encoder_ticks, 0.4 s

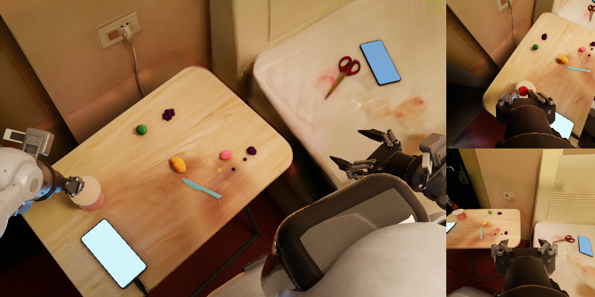R joints -117 73 72 135 23 -31 -38, 298 -340 291, 80 20 -57, 25 -97 1, 90. L joints -36 -36 94 -98 -92 42 -3, 515 205 219, 26 -23 -94, -67 -75 0, 23. Camera 24 99 1187, 39 -20 -90, -47 -88 0
719,2874,2866,3579,2315,1694,1616,90,1633,1636,3119,938,1004,2521,2014,23

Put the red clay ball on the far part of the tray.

719,2874,2866,3579,2315,1694,1616,90,1704,1468,3093,1133,839,2494,1927,0
